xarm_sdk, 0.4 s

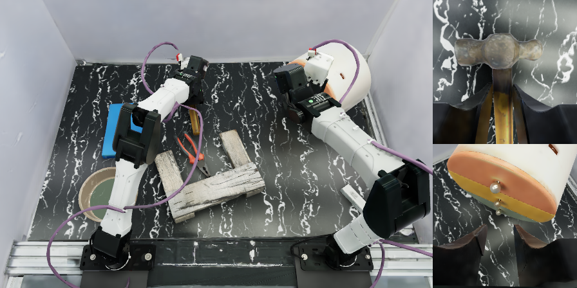R 408 -220 234, 78 -43 -45, -48 -88 1, 39. L 542 124 33, 60 11 -79, 16 -99 -1, 26. Camera -172 33 944, 50 0 -86, 1 -100 0
right.set_servo_cartesian([407.8, -219.9, 233.6, 178.6, -63.5, -27.4])
right.set_gripper_position(361)
left.set_servo_cartesian([541.9, 124.5, 33.3, -179.3, -37.6, 9.0])
left.set_gripper_position(245)

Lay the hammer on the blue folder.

right.set_servo_cartesian([407.8, -219.9, 233.7, 178.8, -63.5, -27.5])
right.set_gripper_position(370)
left.set_servo_cartesian([543.7, 125.4, 27.8, -179.3, -36.8, 9.1])
left.set_gripper_position(0)
